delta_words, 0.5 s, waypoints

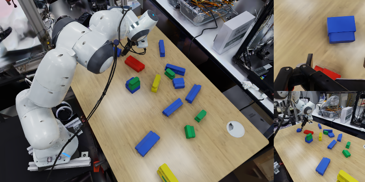R -78 901 870, -47 87 15, 35 2 94, 88. Camera 978, 0 85 53, 100 0 0

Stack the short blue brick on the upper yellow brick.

R left 12 up 11 away 27 tipaway 2 ccw 5 tipleft 5 close 1
